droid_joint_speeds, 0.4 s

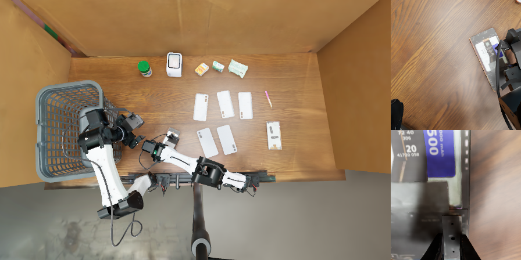R joints 69 132 101 -60 -1 96, 159 164 21, 0 2 -100, -45 -89 -2, 14. L joints 22 78 81 -83 25 68, 257 274 253, 30 -33 -90, -77 -64 -2, 95. Camera 141 1 1019, 15 0 -99, 0 -100 0

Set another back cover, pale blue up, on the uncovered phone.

[0.00, -0.04, 0.01, -0.01, 0.00, 0.01, 0.70, 0.00, 0.00, 0.00, 0.00, 0.00, 0.00, 0.00]
